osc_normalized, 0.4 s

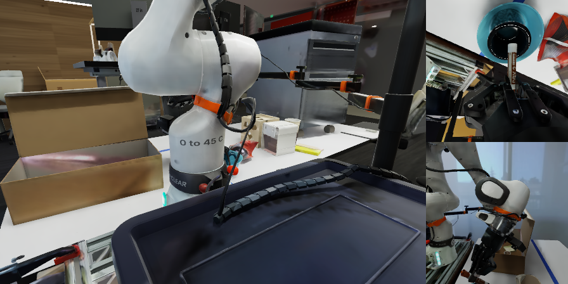R 249 -251 185, -47 -31 -83, 55 -84 0, 17. Camera -372 213 376, 79 -54 -31, -56 -83 0

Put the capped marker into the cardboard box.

[0.016, 0.026, 0.152, 0.014, -0.007, 0.025, 0.99]
